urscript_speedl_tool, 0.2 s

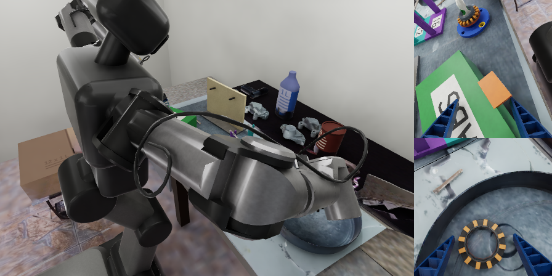R 262 630 501, -2 82 58, 100 0 4, 75. L -190 597 904, 56 59 -57, -83 40 -40, 64. Camera 659, 0 62 79, 100 0 0

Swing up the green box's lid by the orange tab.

speedl(in_tool([0.000, 0.000, 0.000, 0.00, 0.00, 0.00]), a=5) # right
rq_move(63) # right
speedl(in_tool([0.042, -0.013, -0.024, 0.00, 0.01, -0.07]), a=5) # left
rq_move(94) # left
